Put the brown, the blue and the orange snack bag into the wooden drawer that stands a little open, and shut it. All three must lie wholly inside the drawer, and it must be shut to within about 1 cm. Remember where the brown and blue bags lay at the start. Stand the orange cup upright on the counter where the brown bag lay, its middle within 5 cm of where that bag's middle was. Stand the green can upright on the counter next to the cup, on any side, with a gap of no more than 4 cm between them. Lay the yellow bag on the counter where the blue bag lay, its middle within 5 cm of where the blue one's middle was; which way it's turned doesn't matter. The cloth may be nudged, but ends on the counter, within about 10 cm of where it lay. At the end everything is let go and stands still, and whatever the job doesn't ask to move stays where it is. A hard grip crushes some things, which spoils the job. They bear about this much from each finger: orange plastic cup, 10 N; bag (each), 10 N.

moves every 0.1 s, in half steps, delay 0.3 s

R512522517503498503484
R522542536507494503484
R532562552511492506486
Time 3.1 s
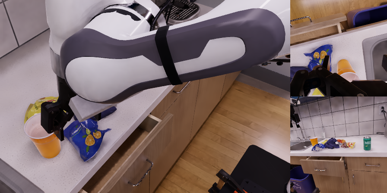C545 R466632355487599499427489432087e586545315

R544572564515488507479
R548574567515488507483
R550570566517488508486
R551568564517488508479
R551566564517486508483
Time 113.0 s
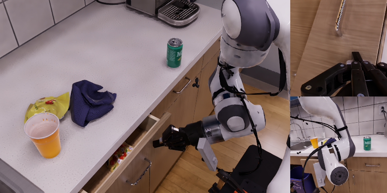C545 R506712406408540503460408498000e561570376

R452532541500520516500
R457530537501516511500
R462528534501512508500
R462526531502512507500
R466524529502510507500
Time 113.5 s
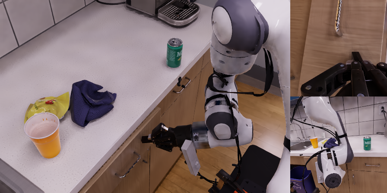C545 R498714412406532516469405506000e559575380

R467524528502508507500
R469524526502506504500
R470524525502504504500
R470524525
R470524525
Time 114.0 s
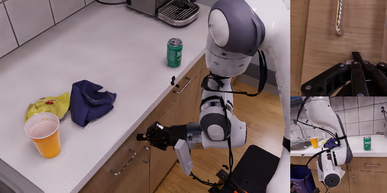C545 R494715415406529519471404507000e557577382

R475524521
R479524519
R482524516
R485524516
R483524515
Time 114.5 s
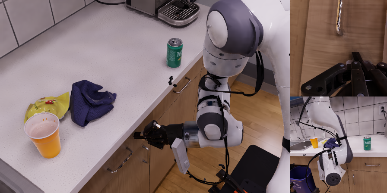C545 R491715417406528519472404506000e557579382

R486522511
R491518508
R496514505
R500508500
hold
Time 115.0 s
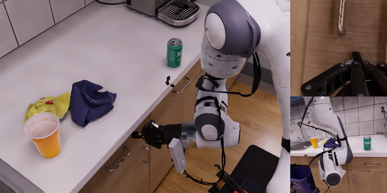C545 R489716419406527521473404507000e556580383

hold
hold
hold
R526486493
R553472486
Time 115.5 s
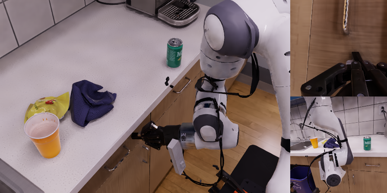C545 R489718419406528521473404508000e556582384

R579460482
R579458476
R590434468493500502500
R592412459486500501500
R588390455469504503500
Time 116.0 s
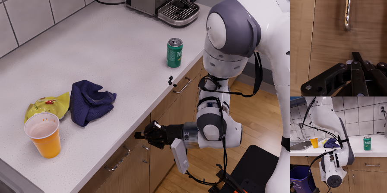C545 R494718420407529522472404507000e558581384

R582372456456506503500
R561366454448508504500
R546366450443508503500
R523384446449508503514
R510404444455508502513
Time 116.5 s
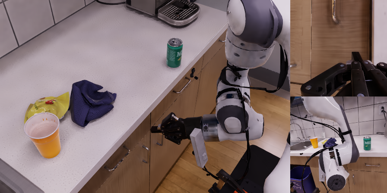C545 R507707419407531520473406519000e566570378

R498426442459508503527
R488440439462506503517
R475450439463506504533
R468454441466506504526
R463458441466506504534
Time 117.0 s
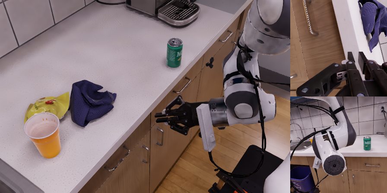C545 R509691416408534518477414545018e572557363

R458458443466508504525
R453460444466510504533
R450460444466510504524
R445462440463512504522
R442462438458514504513
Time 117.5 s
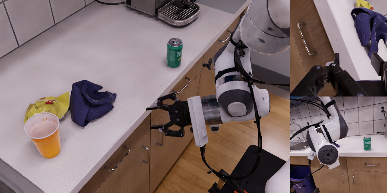C545 R502685411408536515480423560061e572553355

R436462436452516505505
R430462433449516505500
R450468444459512503500
R449472446459512503500
R445472450458514504500
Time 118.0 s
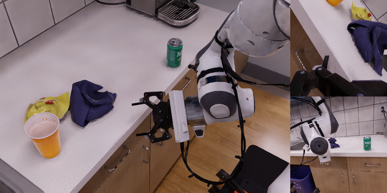C545 R489680404408537513486437577087e570550348

R452476458461514504500
R442478453458514504500
R437478451455514505500
R450482460462512503500
R444484458462512503500
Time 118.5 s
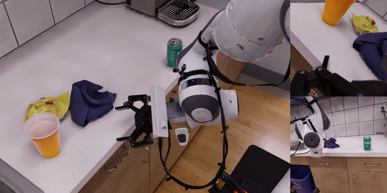C545 R476677397408538511493457590087e568549343

R446486462462512503500
R446488462462512503500
R451494465466510504500
R460500470470508502500
R469506478474508500500
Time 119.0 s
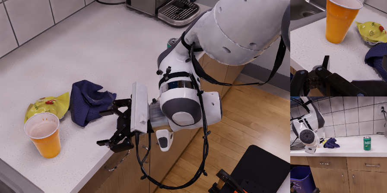C545 R464673390408538510501477597087e565549341

R477508481477508500500
R481508485482506501500
R484508485483506502500
R486508486484504500500
R487508484484504500500
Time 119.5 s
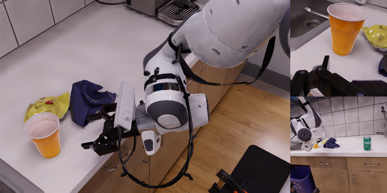C545 R456672386408537508505491599087e563550340

R487506484484504500500
R492506488487504500500
R498506490490504500500
R503506493493502499500
R505506494494502498500
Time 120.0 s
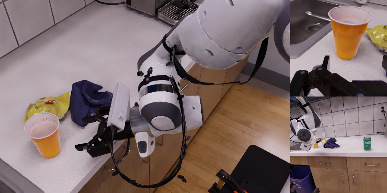C545 R453672385407537508507497600087e561550341

R505506494494502498500
R505506494494502498500
R505504494
R505502497
R506500499
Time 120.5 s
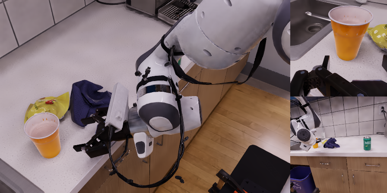C545 R452673384408537508508499600087e561550341

R506500502
R506500502
R506500499
R504500498
R503498497
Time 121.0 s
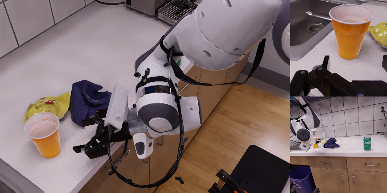C545 R452673384408538507508501600087e560550341

R501496498
R501496498
R501496498
R501496498
R474504500
R448512504
R425516506
R412524511
R410530512
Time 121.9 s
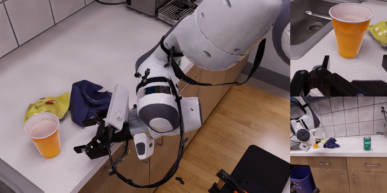C545 R452673383408538508509501600087e560551341

R411532515
R415530516
R418526516
R427524513
R434522511
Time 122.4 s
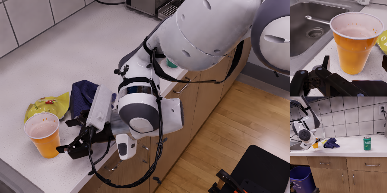C545 R440673384407537507508502600087e554554344

R453520511
R467520509
R480518509503500497496
R487518507
R489516507
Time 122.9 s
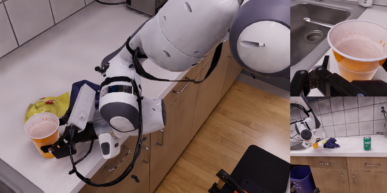C545 R430674385407537507508502600087e548557347

R489516507
R489514507
R491510505
R496506505
R499502504
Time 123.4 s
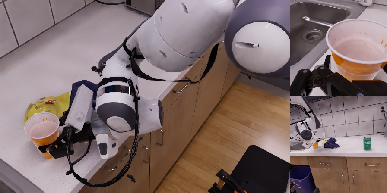C545 R429675385408538507508501600083e547558348

R503498503
R503496500
R504482498
R503468497
R503452497
